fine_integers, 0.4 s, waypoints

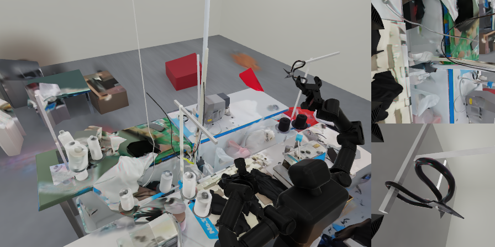R 492 -441 722, 76 -55 35, 58 81 1, 94. L 368 226 291, 80 -13 -59, -15 -99 2, 94. Camera -289 914 1371, 69 -40 -61, -51 -86 0
49226,-44051,72171,3849,11693,-5371,9440,36769,22582,29127,27199,-1905,13893,9440

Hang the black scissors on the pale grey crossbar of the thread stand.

43267,-42727,72192,2601,10618,-4405,9398,36769,22582,29127,27199,-1905,13893,9440
